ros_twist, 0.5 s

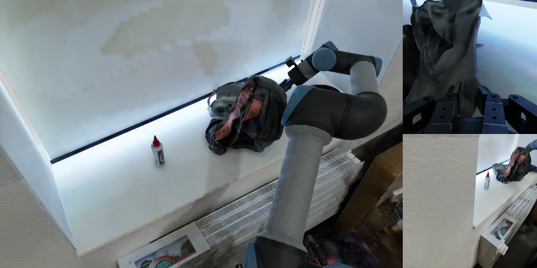R 768 -308 56, 16 71 -69, 71 -57 -42, 16. Camera -83 330 933, 64 -24 -73, -37 -93 -1

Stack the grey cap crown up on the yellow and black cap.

twist: {linear: {x: -0.024, y: -0.035, z: 0.039}, angular: {x: 0.04, y: -0.12, z: 0.04}}
gripper: {position: 0.000}
